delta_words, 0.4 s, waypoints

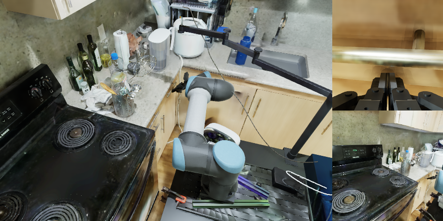R 58 1089 1308, -85 52 6, 16 15 98, 1. Camera 1109, 0 71 71, 100 0 0

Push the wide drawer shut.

R left 6 down 4 near 2 tipaway 0 close 1
